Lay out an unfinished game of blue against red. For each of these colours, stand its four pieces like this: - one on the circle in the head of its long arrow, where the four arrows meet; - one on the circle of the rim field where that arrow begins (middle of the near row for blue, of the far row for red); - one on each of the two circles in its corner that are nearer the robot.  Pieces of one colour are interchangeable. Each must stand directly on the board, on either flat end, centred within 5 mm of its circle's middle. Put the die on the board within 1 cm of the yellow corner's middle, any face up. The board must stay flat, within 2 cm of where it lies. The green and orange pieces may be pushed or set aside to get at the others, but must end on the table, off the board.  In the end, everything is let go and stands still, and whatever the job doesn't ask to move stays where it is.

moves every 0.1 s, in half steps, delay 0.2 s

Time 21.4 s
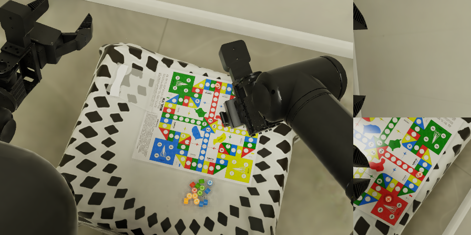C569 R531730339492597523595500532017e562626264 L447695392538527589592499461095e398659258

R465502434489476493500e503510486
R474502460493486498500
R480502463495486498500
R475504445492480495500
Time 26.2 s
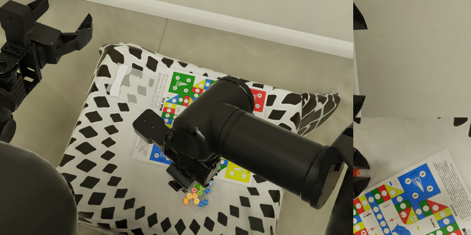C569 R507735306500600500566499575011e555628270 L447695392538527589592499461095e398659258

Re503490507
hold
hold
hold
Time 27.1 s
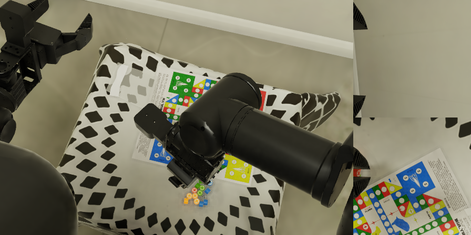C569 R507732308496600505569499572011e559626268 L447695392538527589592499461095e398659258

R513494534523520521500
R512494532525520521500
R510494533525520521500
R514498531524520519500
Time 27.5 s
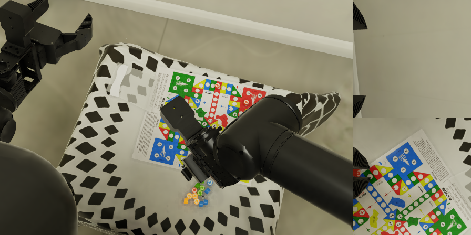C569 R509731316483596523578499562011e568625258 L447695392538527589592499461095e398659258

R513498534525518516500
R512500532525518516500
R514500531527520515500
R516502532527522515500e495528453
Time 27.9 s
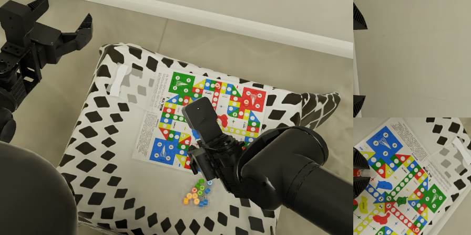C569 R512730324475587544586499550011e573627248 L447695392538527589592499461095e398659258

R516506530526520514500
R516506532528520513500
R514508531529520510500
R514510531527520509500
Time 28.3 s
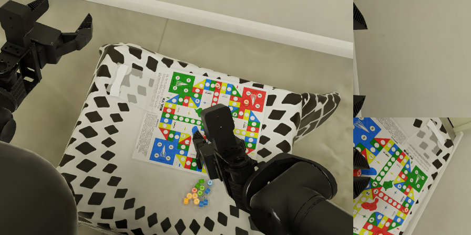C569 R515729332475572564593500537011e572632240 L447695392538527589592499461095e398659258

R513512529527520509500
R515510529526518507500
R510514515517512504500
R509514514514510503500
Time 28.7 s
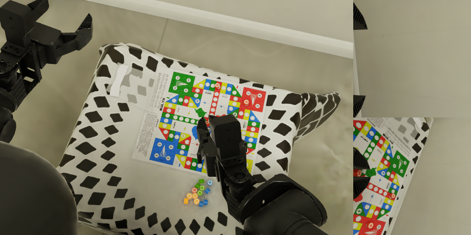C569 R518730340481553583597500523011e564640236 L447695392538527589592499461095e398659258

R506510515516510503500
R504512511513510501500
R505512509511508502500
R505508509509506501500
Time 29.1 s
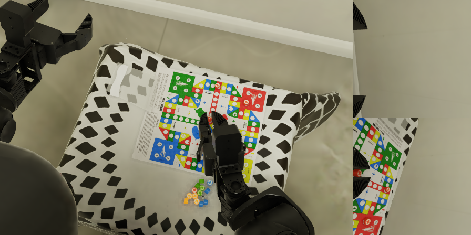C569 R519732342485545588599500517011e557646236 L447695392538527589592499461095e398659258

R504512505509506501500
R505512507511508502500
R503512501507506502500
R502508499
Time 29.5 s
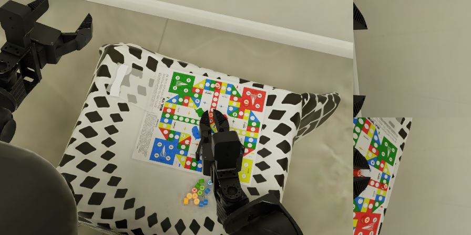C569 R520733344490536593599500511011e549650237 L447695392538527589592499461095e398659258

hold
hold
hold
hold
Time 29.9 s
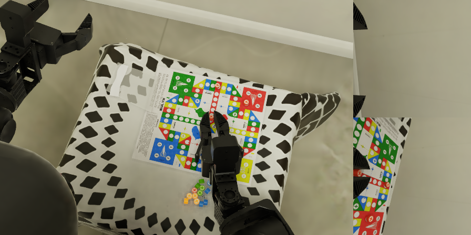C569 R520735344491536593600500510011e545652237 L447695392538527589592499461095e398659258

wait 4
R500506500
R502512499
R502510499499500498508
R504508499
R502504499500500500514
R499502498500500500507
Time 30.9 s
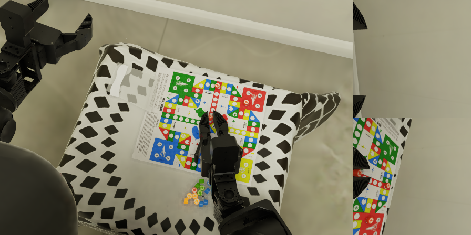C569 R520736344491535593599500510011e543652238 L447695392538527589592499461095e398659258

R502496499
R502494499
R501480497
R499470498
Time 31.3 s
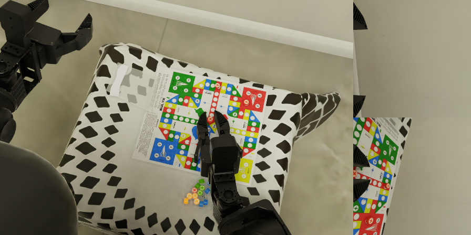C569 R520735345491535593600500510019e544652238 L447695392538527589592499461095e398659258

R497472493491508499500
R496482484483518500500
R488484474477522502500
R488488468475524503500
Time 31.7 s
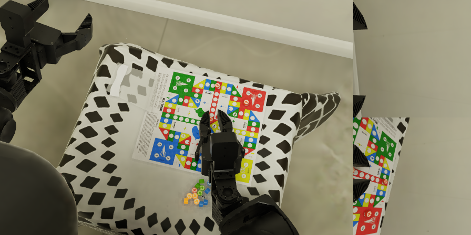C569 R521732343497540592600499504018e551649236 L447695392538527589592499461095e398659258

R488488468476524505500
R493492469476524505500
R494494466474524505500
R494498466475526507500
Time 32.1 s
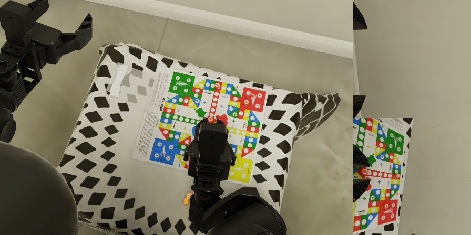C569 R520730337512556582599499486018e557647234 L447695392538527589592499461095e398659258

R493498469478526508500e488508490
R492500467476526509500e486510490
R491500465476526511500
R493498469477526513500
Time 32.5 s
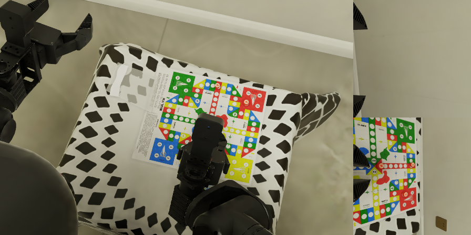C569 R520730329524571567595499467018e556647233 L447695392538527589592499461095e398659258

R494502466477526513500
R493502469479526512500
R492504467480526514500
R492504467478526517500
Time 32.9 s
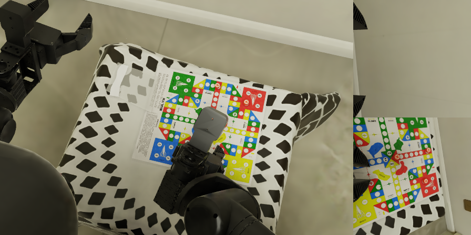C569 R519730322529583548586499450018e554648233 L447695392538527589592499461095e398659258

R496504467479528518500
R494504468481528518500
R494506466481526518500
R494506468484524519500
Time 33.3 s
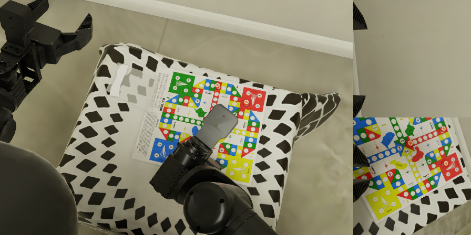C569 R518731315526592529575500434018e551650232 L447695392538527589592499461095e398659258

R500504483492516512500e491506486
R498504484493514509500e489506487
R495506481491514510500
R497506482492514512500
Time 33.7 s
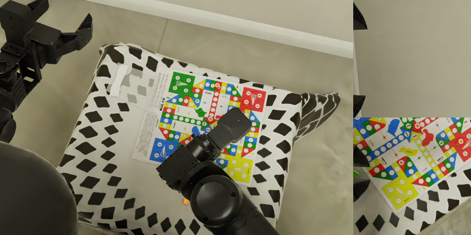C569 R517732310520597517565500424018e550651230 L447695392538527589592499461095e398659258

R497504486493512509500
R499504485493514509500
R496506484492514512500
R498506484492516512500
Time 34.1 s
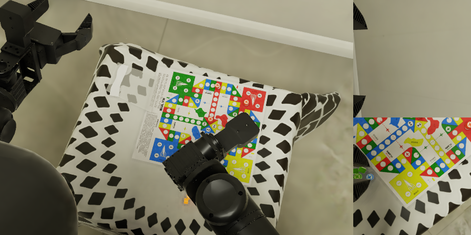C569 R517733306514599510558500418018e549651228 L447695392538527589592499461095e398659258

R499504492496510508500
R499502496e507496502
Re508496505
hold
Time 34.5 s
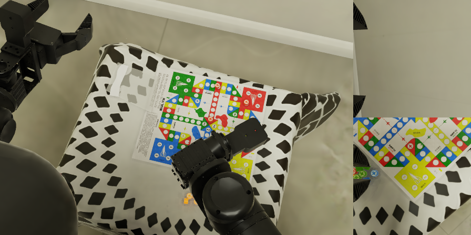C569 R516734304508600505551500414018e549652227 L447695392538527589592499461095e398659258

hold
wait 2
R513506506
R525512514
R529514515
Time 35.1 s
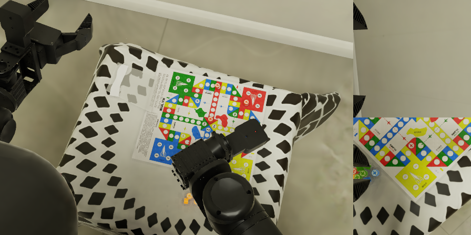C569 R516734304507600505551501414018e550651228 L447695392538527589592499461095e398659258

R524512512
R511512507
R506514504
R503512501
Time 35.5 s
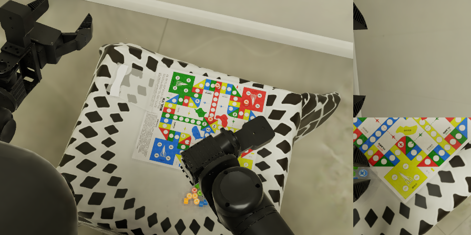C569 R520737306508600505551501414018e551650230 L447695392538527589592499461095e398659258

R498510501e506496511
R497508499e508496510
R502506499
R502504499499500498492
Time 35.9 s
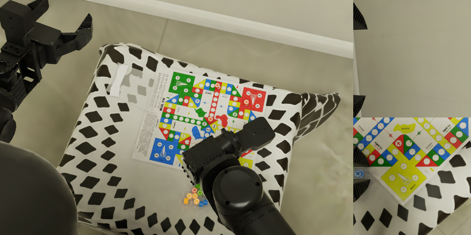C569 R520739307507600505551501414018e551650231 L447695392538527589592499461095e398659258

R500502500500500500493
R500500500500500500490
R500500500500500500494
R500498500
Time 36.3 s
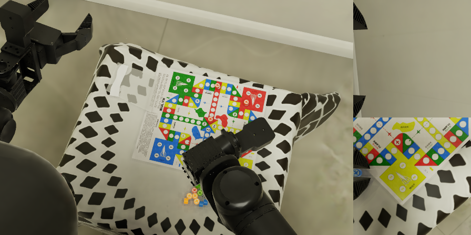C569 R521739307508600505551500414012e551650231 L447695392538527589592499461095e398659258

hold
R500490500
R500482500e515490505
R501468502e521488505
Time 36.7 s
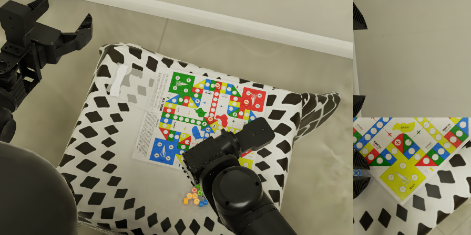C569 R520739307508600505551500414010e552650231 L447695392538527589592499461095e398659258

R503458501
R499472503
R499490503
hold
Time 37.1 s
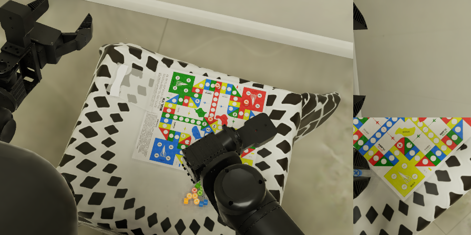C569 R520733307508600505551500414010e554648232 L447695392538527589592499461095e398659258

hold
R475494514500502500500
R448490528500504500500
R454492526
R456498525500504500500
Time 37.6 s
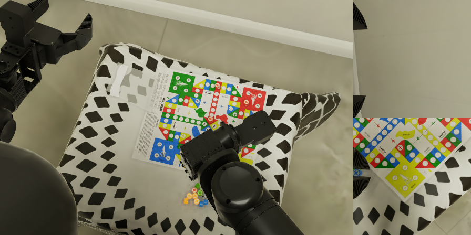C569 R518732308508600505550500413010e553649233 L447695392538527589592499461095e398659258

R449500530
R428498536501504502500
R461500521
R465506520e478496534
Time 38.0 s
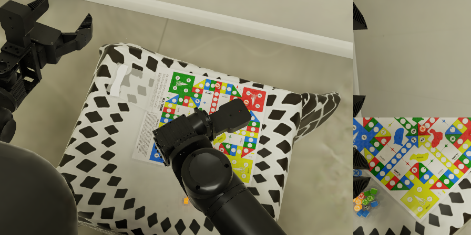C569 R507731314508600505547500412010e544651239 L447695392538527589592499461095e398659258

R462512523499502498500e474496540
R454508526
R466508517500502500500
R475508514
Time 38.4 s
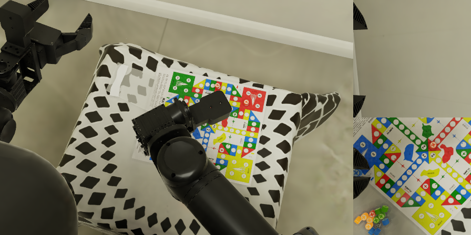C569 R499732319508600504546500411010e538651246 L447695392538527589592499461095e398659258

R481506511e492492524
R486508509502502499500e499490526
R490508508
R493512503
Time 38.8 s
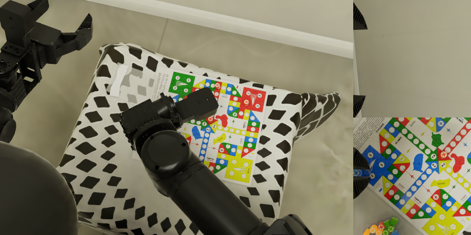C569 R493734321507600504544500410010e534651250 L447695392538527589592499461095e398659258

R489512504
R489512506
R491510504e498490522
R493506503e503490518
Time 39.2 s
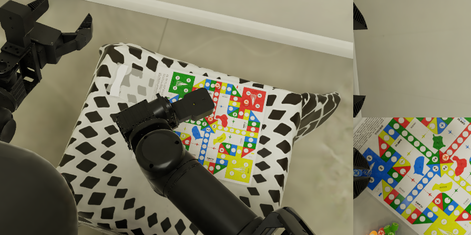C569 R492736322508600505543501410010e533650252 L447695392538527589592499461095e398659258

R501500504
hold
hold
hold
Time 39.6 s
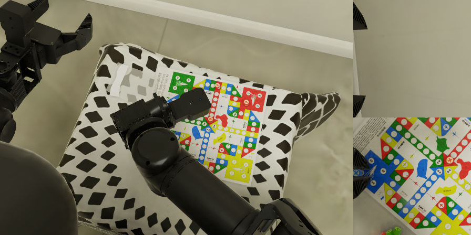C569 R491737322508600504544501410010e533649254 L447695392538527589592499461095e398659258

R503506501499502498500
R503510501
R498508501
R496504501
R496502501501498502508e509490514
R498500501501500502508e513488517
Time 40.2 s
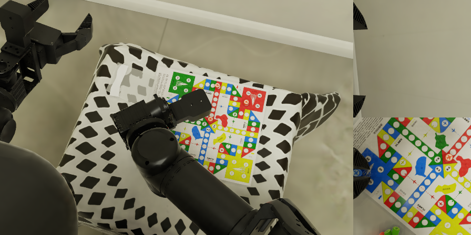C569 R492739322509600504543500410010e532649255 L447695392538527589592499461095e398659258

R503494503501500497506
R499492503
R498478501
R498466501
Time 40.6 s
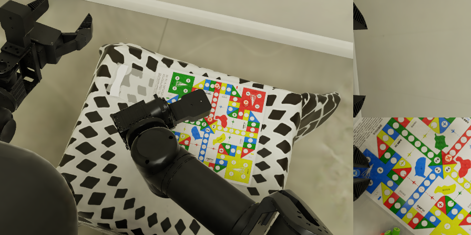C569 R491738322509600504543500409017e534648257 L447695392538527589592499461095e398659258

R507470497501512502500
R514478491500526504500e518496497
R523486481500536504500e520500490
R528488477501536502500
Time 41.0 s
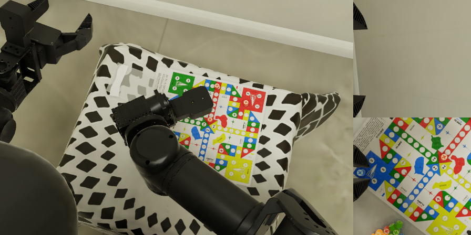C569 R492733322508600503537500407017e536648256 L447695392538527589592499461095e398659258

R530494472499538503500
R530498472500538504500
R531498474500538504500
R530500472500538504500e516502481
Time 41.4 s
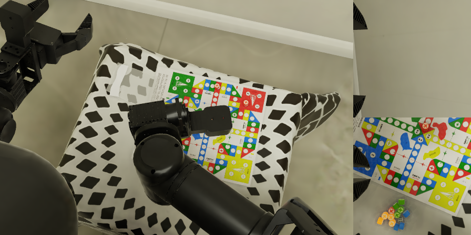C569 R498731317507600501510500401017e539649252 L447695392538527589592499461095e398659258

R531502474500538504500e517500483
R533502473501538504500
R530504472501538504500
R528508472501536504500
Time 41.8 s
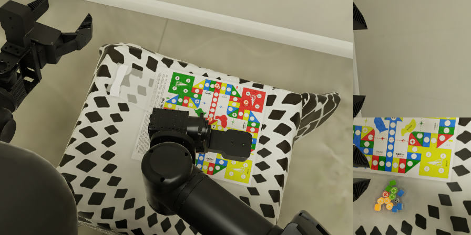C569 R505731312505600500482501402017e541650248 L447695392538527589592499461095e398659258

R518504485501522502500
R514504486501518502500e509498495
R515504488501520502500e508500493
R517504489501520502500
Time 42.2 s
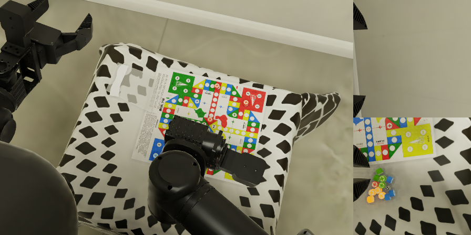C569 R510733307502600500462501408017e541652243 L447695392538527589592499461095e398659258

R514504491501516502500
R506502493501510502500
R504502494501510502500
R505504492501514502500
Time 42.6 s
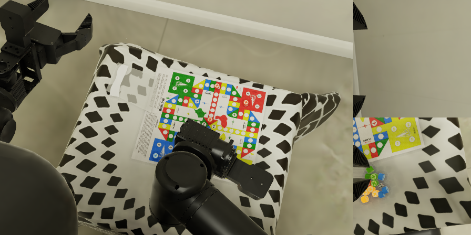C569 R513733305502600500451501413017e542652241 L447695392538527589592499461095e398659258

R507506491501516502500
R505504492501516502500
R500502496501510502500
hold
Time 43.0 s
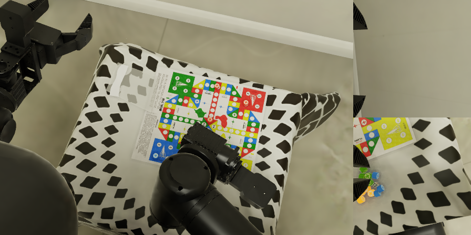C569 R516734303502600501443501418017e541653239 L447695392538527589592499461095e398659258

R496500500
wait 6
R510506492
R522510485498498501500
R525514482
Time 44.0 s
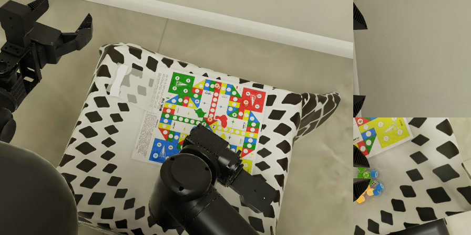C569 R515734303501600501440501420017e541653238 L447695392538527589592499461095e398659258

R521512488500498500500
R510514492
R507514495
R506512498
